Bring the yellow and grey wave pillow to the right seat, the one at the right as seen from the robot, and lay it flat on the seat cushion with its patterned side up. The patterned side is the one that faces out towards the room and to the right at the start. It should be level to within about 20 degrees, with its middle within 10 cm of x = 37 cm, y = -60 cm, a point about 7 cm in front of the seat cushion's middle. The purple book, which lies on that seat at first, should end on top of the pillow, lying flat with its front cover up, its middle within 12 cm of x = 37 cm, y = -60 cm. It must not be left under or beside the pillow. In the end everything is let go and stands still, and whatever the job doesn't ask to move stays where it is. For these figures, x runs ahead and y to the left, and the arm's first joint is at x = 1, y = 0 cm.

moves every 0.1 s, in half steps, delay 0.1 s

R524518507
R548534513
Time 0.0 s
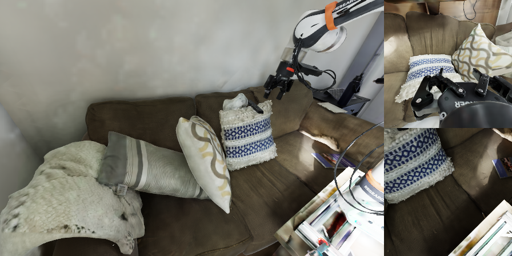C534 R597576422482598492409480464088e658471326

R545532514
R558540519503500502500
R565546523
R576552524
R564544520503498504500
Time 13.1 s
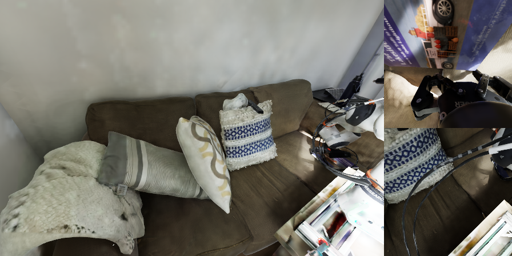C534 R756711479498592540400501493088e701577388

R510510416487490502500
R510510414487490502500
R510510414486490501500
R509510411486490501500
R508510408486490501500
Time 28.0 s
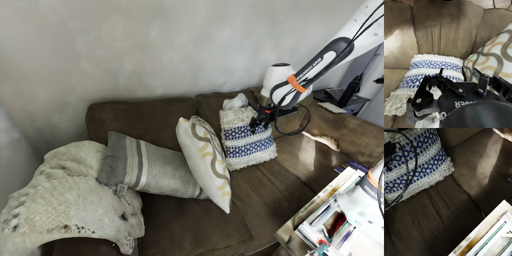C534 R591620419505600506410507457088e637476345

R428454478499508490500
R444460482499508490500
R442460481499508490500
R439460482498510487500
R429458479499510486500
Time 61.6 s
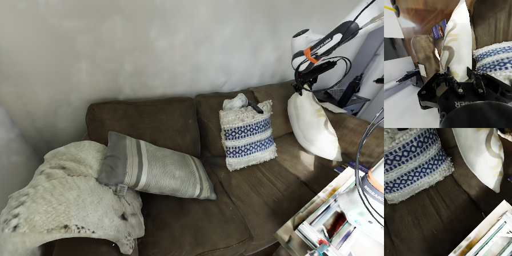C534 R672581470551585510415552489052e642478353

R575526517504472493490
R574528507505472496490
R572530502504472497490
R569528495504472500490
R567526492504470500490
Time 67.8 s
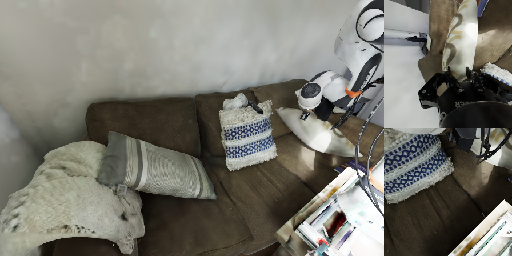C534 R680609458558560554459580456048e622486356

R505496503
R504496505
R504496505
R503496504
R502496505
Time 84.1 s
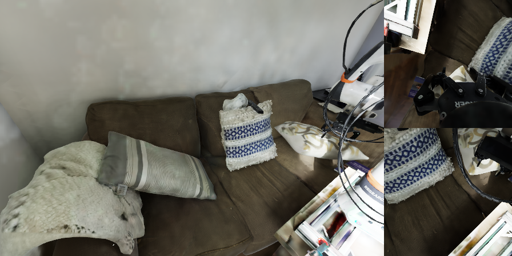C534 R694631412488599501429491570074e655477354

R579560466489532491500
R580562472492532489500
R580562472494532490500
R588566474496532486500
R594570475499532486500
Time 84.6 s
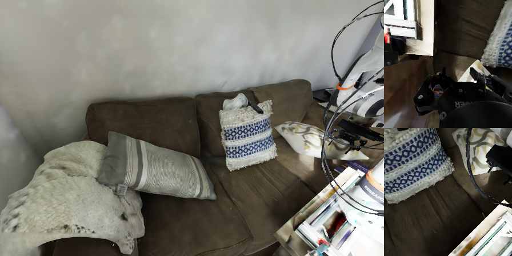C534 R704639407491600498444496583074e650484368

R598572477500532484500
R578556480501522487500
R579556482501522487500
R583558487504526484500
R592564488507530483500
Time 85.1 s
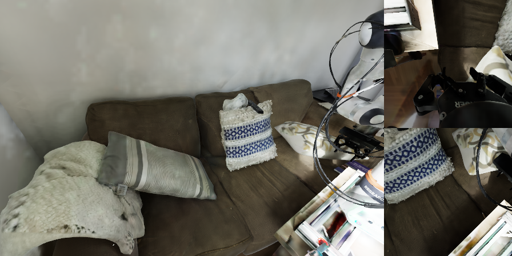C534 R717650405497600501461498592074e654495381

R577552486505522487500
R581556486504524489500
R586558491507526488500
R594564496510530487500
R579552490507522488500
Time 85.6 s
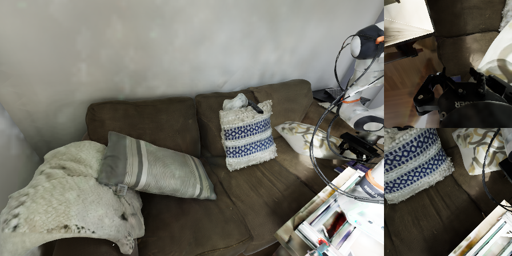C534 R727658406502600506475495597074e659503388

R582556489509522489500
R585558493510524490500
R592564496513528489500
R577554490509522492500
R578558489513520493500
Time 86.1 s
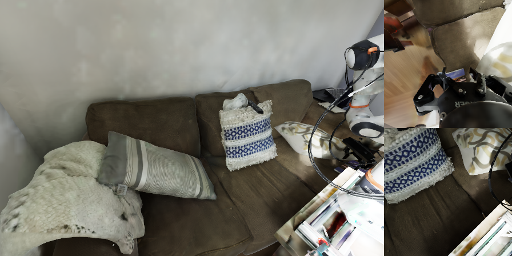C534 R741668408509599514490486599074e668514395

R578562491516520495500
R586568494521522496500
R571556487515518497500
R574560482520514497500
R576562483524514498500
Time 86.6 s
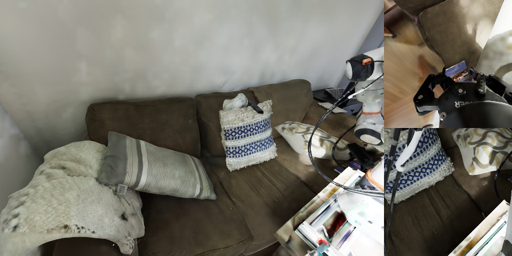C534 R752677410512596526500474597074e678525398

R577562481527514497500
R585566472533510498500
R589570465538506498500
R576556463531504499500
R574556454532500500500
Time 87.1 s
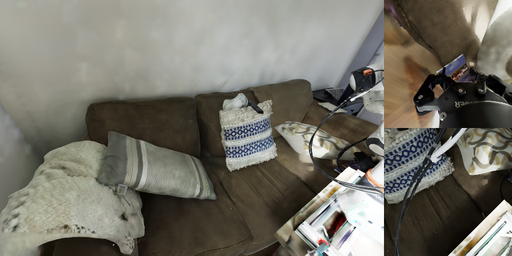C534 R764687410512588547504453588074e690535396

R566554457534498501500
R553544463528498500500
R550544457527496501500e591556448
R542542457526496503500
R536540461526494503500
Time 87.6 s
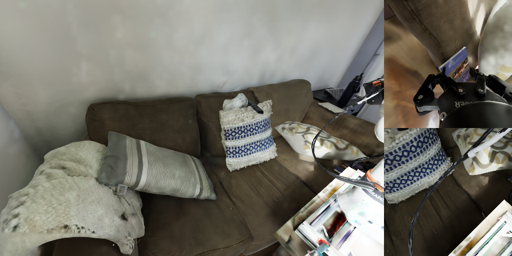C534 R773692407508576564502435576074e704545390

R528536463519496504500
R521534463516494504500
R516530468513494505500
R513528468511494504500
R514526467511496504500
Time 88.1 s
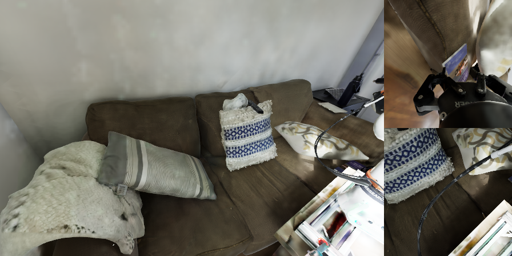C534 R776696404503567574500426567074e713553384

R513526464511496504500
R514526462511496504500
R513524464510496503500
R511522467505498503500
R507518472
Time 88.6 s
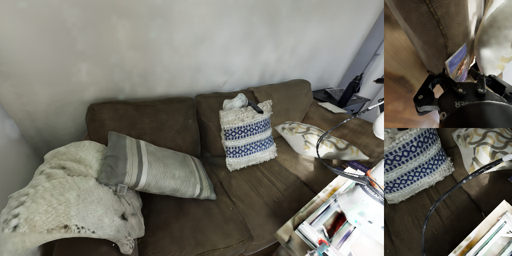C534 R778698402500561579499421561074e717557380

R505516475e525504473
R502512476e521500475
R502512476
R507510476
R506508481
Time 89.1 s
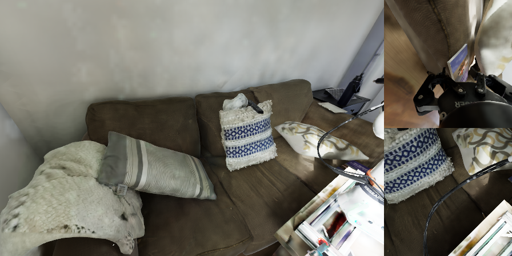C534 R778699401498561579499421561074e719559377

R505504491
hold
R498500503
R497498505
R496496503
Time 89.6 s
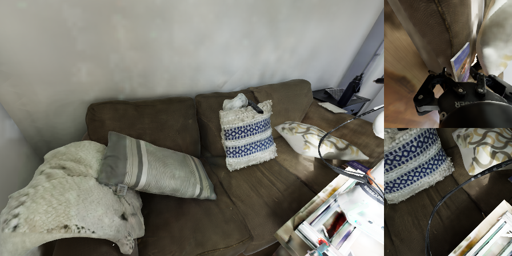C534 R779700399499561579499421561074e721559375

R497496501
R497496501
R497496501
R497496498
R497498498
R496498495
R497498496
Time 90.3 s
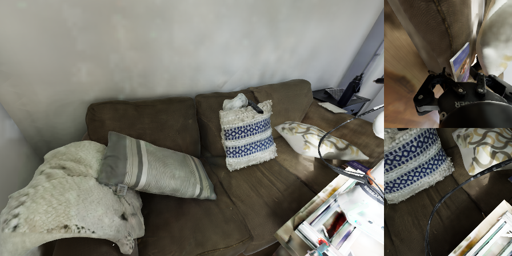C534 R779700400499561579499421561074e720559376

R497498496
hold
hold
hold
hold
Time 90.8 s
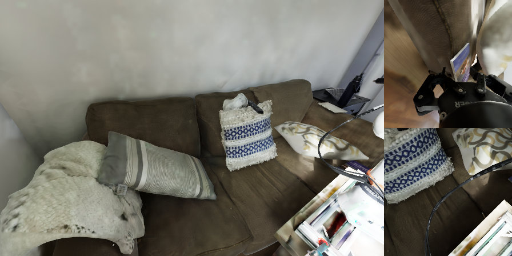C534 R779700399499562579499421562074e720558376

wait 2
R500508516
R500518532
R501518531
R503526539
R509530537
R513532535e507524488
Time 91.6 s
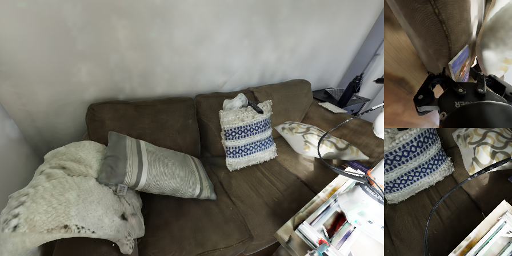C534 R777700404498562578498422562074e719558377

R513534530e509528484
R512534527
R515532522504504500500
R517532519504504500500
R518534517504506500500
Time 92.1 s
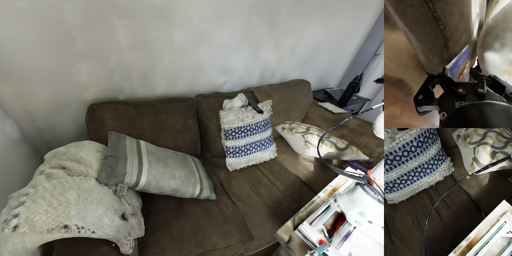C534 R776702408498563578498422563074e719559378

R516536516503506502500
R517532514503506502500e516530475
R516528512503506499500e516526475
R517524507504504500500
R516520504504502500460
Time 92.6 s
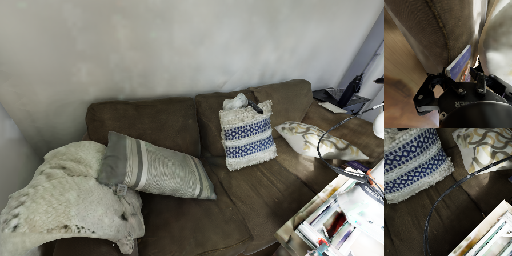C534 R777705411499562578499422562074e719561377

R515518502503502499460
R513518501503502499460
R508518502503500499460
R505512503503500499460
R504508505501498498460
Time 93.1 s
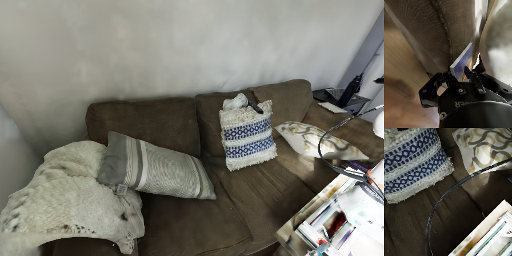C534 R778706410500562579500421562042e721562375

R502502505501498498461
R502502505500500500462
R502502505500500500462
R502502505
R502502505
R502502505
R502502505
R502502505
R502502505
R502502505
R502502505
R502502505
R502502505
R502502505
R502502505
R497484505496504495490
R493468508490506490490
R486444508483510486490
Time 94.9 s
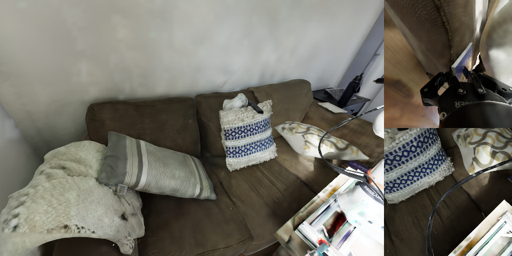C534 R779707410500561579499421561037e721562375

R481422510479516481490
R470396508471520479490
R459376507466522479465
R449360501463522479467
R440350492461522480470
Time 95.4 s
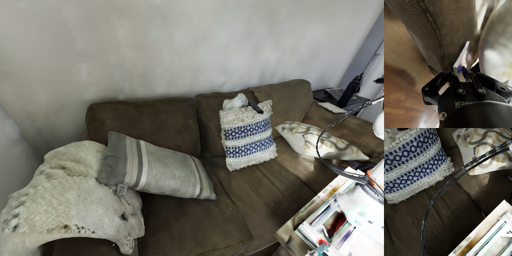C534 R778694414514572568494432573027e712545383

R435346477460524485473
R431348459459524486476
R427352447462526490479
R421354444464526494482
R435392448476522498485
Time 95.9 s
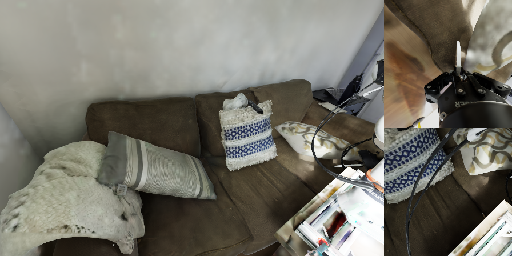C534 R770671416527584547494453588012e696523389

R449426453488518500488
R464456466499512502488
R478472469502510501488
R482476474502508501490
R482478479502508501490
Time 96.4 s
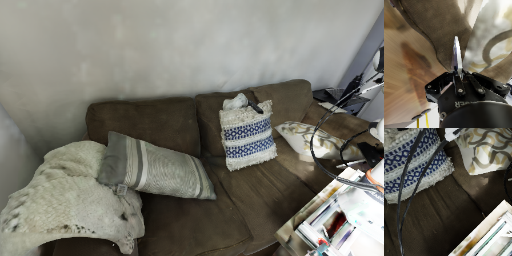C534 R766665413530586540499458591012e689514388

R482478483502506501490
R483482490
R488486498
R492492502
hold
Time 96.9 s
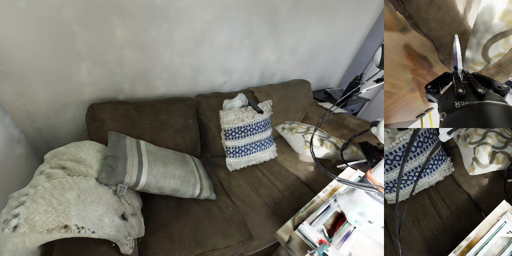C534 R764662410531586540502458591012e688511387

R503502502
R506506501
R506506501
R506506501
R503506502
R503506502
R504506500
R504506500
R504506500
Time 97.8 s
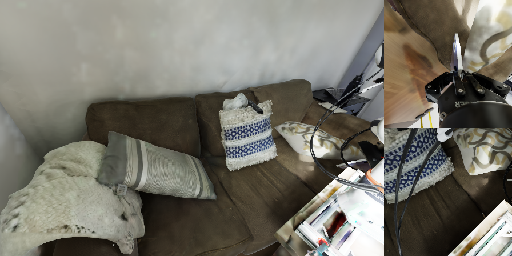C534 R764662411531586540502457590012e687510387

R504506500
R504506500
R504506500
R503504499
R503504499
R503502499
hold
R490488494496506500490
R476476489491510500490
R459454479488516498490
R443432470483520497490
R430406461485520498490
R426386456490518501490
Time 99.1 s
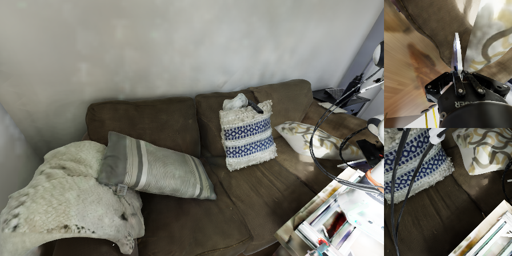C534 R761658408535588532507464593012e684507386

R433370451500514500490
R443360447507512499490
R451356445517508498490
R454356447523502499490
R456358457532494500490
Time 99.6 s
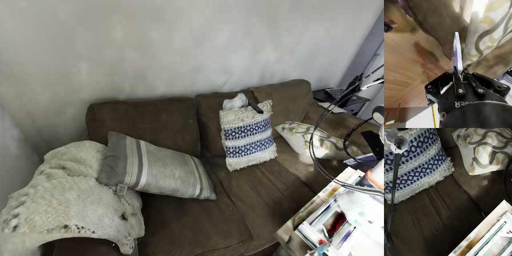C534 R757641402539587530512463592012e677494376

R456360468540488502490
R455374491546482503490
R452386507548478504490
R447408532548474504490
R443426548548472504490
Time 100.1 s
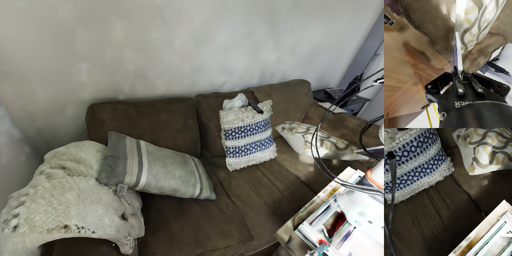C534 R757620398538577552504443582012e676478352

R436452572546470508490
R432472583543470508490
R432490592537470512490
R434504593533472514490
R444514574523478515490
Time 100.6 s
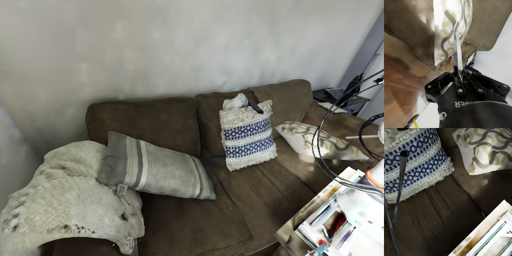C534 R751613411527562574492425566012e676476345

R447526573521478516490
R451532578518478517490
R461528570516480516490e507534577
R460536574515480518490e510544588
R458542579517478519490
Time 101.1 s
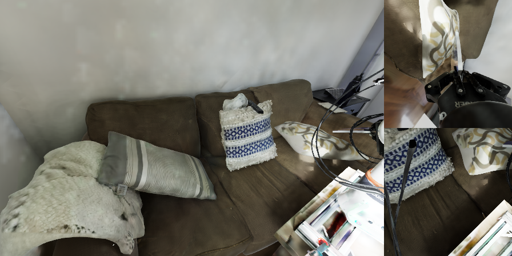C534 R744617426513551585488416552012e679482358

R458538570513480517490
R457548572514476520490
R456552574516476520490
R462546563514478520490
R463556562514478520490
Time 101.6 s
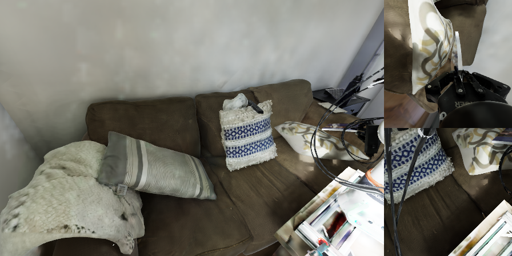C534 R739624438499542591487410541012e683492372

R463562562516476520490
R467554555516478520490
R470558550516478520490
R472556542515480518490
R472550537515480518490
